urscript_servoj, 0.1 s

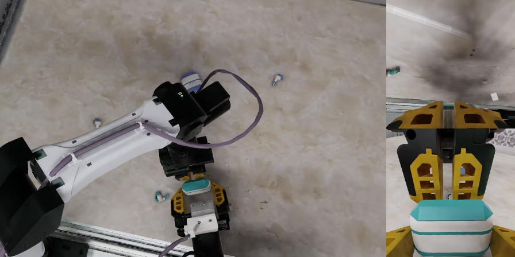R joints 80 112 22 70 56 13, 196 -2 68, 91 36 -19, 38 -92 10, 59. L joints -42 118 90 -69 25 -61, 224 15 72, -35 -23 -91, 39 -92 8, 5. Camera 151 -7 779, 24 6 -97, 21 -98 -1
servoj([1.3965, 1.9615, 0.3759, 1.2200, 0.9843, 0.2193]) # right
rq_move(92) # right
servoj([-0.7377, 2.0558, 1.5699, -1.2064, 0.4298, -1.0717]) # left
rq_move(241) # left

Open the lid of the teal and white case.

rq_move(121) # right
servoj([-0.7497, 2.0343, 1.6141, -1.2806, 0.4656, -1.0604]) # left
rq_move(244) # left
